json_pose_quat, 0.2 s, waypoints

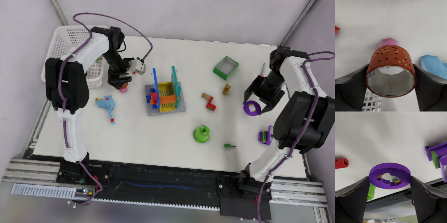R 305 -341 109, -1 0 -100, -62 -78 1, 67. L 410 227 72, -3 -26 -97, -100 -3 4, 68. Camera -122 -14 829, 46 2 -89, 7 -100 1
{"right": {"position": [0.305, -0.341, 0.109], "rotation": [0.003, 0.944, -0.329, -0.006], "gripper": 0.067}, "left": {"position": [0.410, 0.227, 0.072], "rotation": [0.104, 0.711, -0.690, 0.081], "gripper": 0.068}}

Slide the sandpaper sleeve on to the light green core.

{"right": {"position": [0.304, -0.341, 0.109], "rotation": [0.004, 0.945, -0.326, -0.004], "gripper": 0.026}, "left": {"position": [0.412, 0.227, 0.086], "rotation": [0.092, 0.709, -0.693, 0.093], "gripper": 0.027}}
